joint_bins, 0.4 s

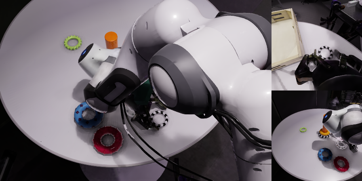R joints 21 42 10 -110 -31 110 -12, 422 135 8, -30 -63 -72, -90 43 0, 78. Camera -44 265 979, 51 -5 -86, -10 -100 0

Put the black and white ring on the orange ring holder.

128 128 128 127 128 129 129 99
